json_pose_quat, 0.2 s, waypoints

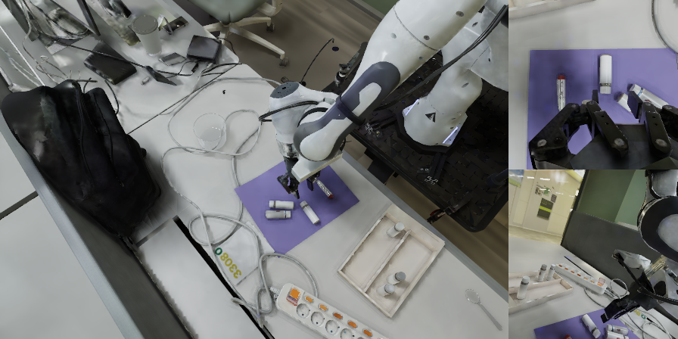R 480 -106 94, 6 41 -91, 99 -16 0, 47. Camera 835 95 983, -29 -35 -89, -75 66 -1
{"arm": {"position": [0.480, -0.106, 0.094], "rotation": [0.137, -0.745, -0.633, -0.160], "gripper": 0.047}}

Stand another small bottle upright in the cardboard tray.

{"arm": {"position": [0.481, -0.085, 0.065], "rotation": [0.135, -0.746, -0.633, -0.159]}}
